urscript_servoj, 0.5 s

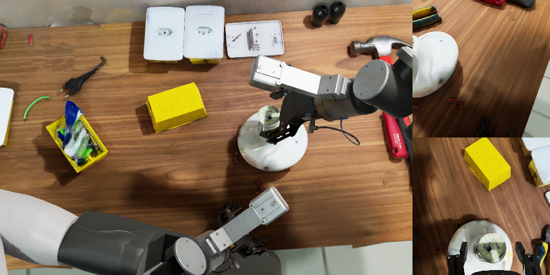R joints 82 61 -89 -105 48 44 45, 420 -122 116, 13 48 -87, 97 -26 0, 70. L joints -52 26 99 -129 -96 33 66, 229 -89 24, 34 -46 -82, -81 -59 0, 69. Camera 133 -10 952, 28 1 -96, 3 -100 0
servoj([1.4352, 1.0579, -1.5557, -1.8299, 0.8321, 0.7662, 0.7781]) # right
rq_move(3) # right
servoj([-0.9101, 0.4520, 1.7212, -2.2539, -1.6821, 0.5797, 1.1585]) # left
rq_move(4) # left

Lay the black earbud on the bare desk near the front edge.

servoj([1.5683, 1.1076, -1.5227, -1.8531, 0.8256, 0.8440, 0.9269]) # right
rq_move(0) # right
servoj([-1.1686, 0.5882, 1.5702, -2.2751, -1.7730, 0.9413, 0.7127]) # left
rq_move(0) # left
